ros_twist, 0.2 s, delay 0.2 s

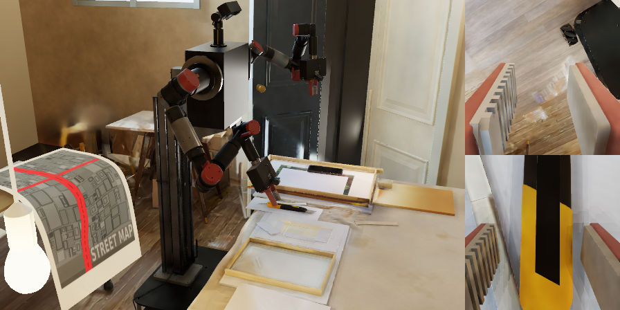R 353 -198 32, 49 0 -87, -1 -100 0, 40. L 349 459 307, 7 -5 -100, -49 -87 0, 25. Base. Head 0 58. Camera 797 -1902 853, -32 88 -34, 94 34 0

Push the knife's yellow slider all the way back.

right_twist: {linear: {x: -0.001, y: 0.000, z: -0.014}, angular: {x: 0.00, y: 0.00, z: 0.00}}
right_gripper: {position: 0.040}
left_twist: {linear: {x: 0.000, y: 0.000, z: 0.000}, angular: {x: 0.00, y: 0.00, z: 0.00}}
left_gripper: {position: 0.024}
cmd_vel: {linear: {x: 0.000, y: 0.000}, angular: {z: 0.00}}
head: {pan: 0.00, tilt: 0.00}
